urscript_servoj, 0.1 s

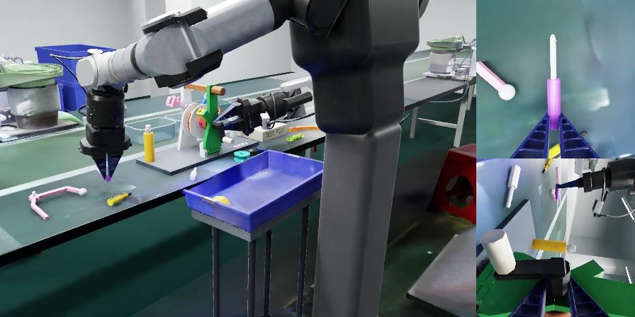R joints -27 -33 42 -83 52 -32 -104, 387 60 117, 25 95 -21, 0 22 98, 24. L joints -28 69 -27 -77 73 64 96, 408 446 51, 25 -6 -97, -21 -98 0, 12. Camera -569 1004 473, 64 -69 -33, -73 -68 1
servoj([-0.4648, -0.5729, 0.7344, -1.4541, 0.9143, -0.5614, -1.8098]) # right
rq_move(196) # right
servoj([-0.4808, 1.1991, -0.4632, -1.3461, 1.2763, 1.1184, 1.6697]) # left
rq_move(226) # left

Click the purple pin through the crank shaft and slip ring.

rq_move(255) # right
servoj([-0.4787, 1.2163, -0.4535, -1.3669, 1.2859, 1.1273, 1.6613]) # left
rq_move(255) # left
